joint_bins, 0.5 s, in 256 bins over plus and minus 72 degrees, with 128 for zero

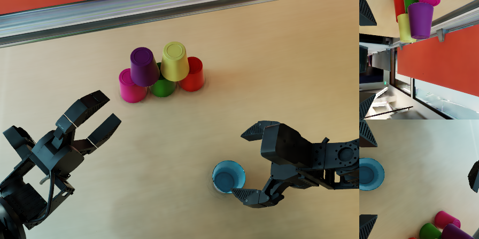R joints -53 -83 57 -156 -95 52 -15, 268 -103 155, 26 51 -82, 89 -45 1, 108. L joints 93 98 57 -131 151 -4 -29, 423 107 233, 57 -82 0, 0 0 100, 107. Camera 159 38 771, 35 -7 -93, -21 -98 0

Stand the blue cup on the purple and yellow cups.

133 124 132 125 137 123 131 255 128 128 128 128 128 128 128 255
